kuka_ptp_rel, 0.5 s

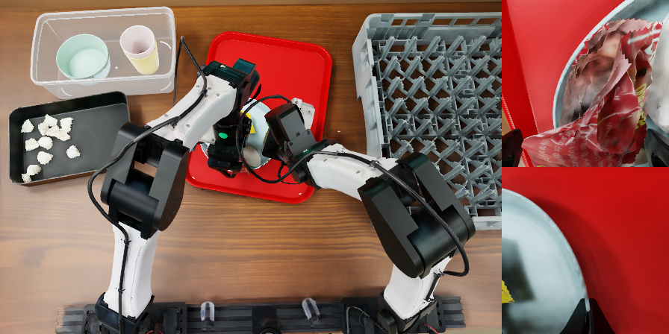R joints 30 111 55 0 9 45, 382 -47 22, 54 16 -83, -21 -92 -32, 3. L joints -25 129 98 -71 8 -102, 330 55 43, -23 -6 -97, 95 -21 -22, 78. Camera 17 27 914, 32 -1 -95, -3 -100 0

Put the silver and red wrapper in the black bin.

R: GRIP(0.0)
L: PTP_REL {A1 0.13, A2 -0.15, A3 -0.21, A4 0.25, A5 0.20, A6 0.12}
L: GRIP(63.6)
